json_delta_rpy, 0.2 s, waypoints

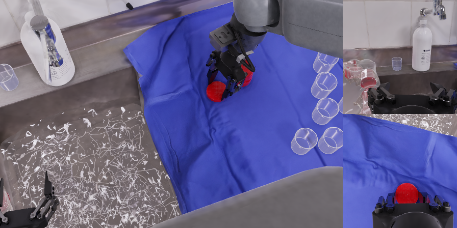R 498 -261 14, -5 19 -98, 96 27 0, 51. L 413 202 98, 95 -18 -27, -18 -98 1, 89. Camera 81 7 978, 38 -14 -92, -34 -94 0

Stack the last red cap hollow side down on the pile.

{"right": {"grip": 0.10}}
